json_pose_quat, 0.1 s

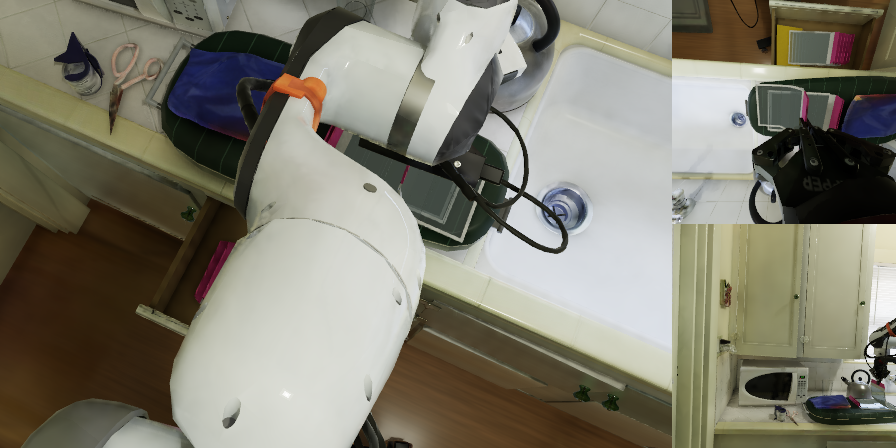R 518 -149 224, -1 2 -100, 25 97 2, 4. Camera 171 -82 997, 28 3 -96, 12 -99 0
{"arm": {"position": [0.518, -0.149, 0.224], "rotation": [0.005, -0.127, -0.992, -0.010], "gripper": 0.004}}

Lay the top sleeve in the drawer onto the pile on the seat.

{"arm": {"position": [0.536, -0.132, 0.195], "rotation": [-0.001, -0.140, -0.990, 0.000], "gripper": 0.000}}
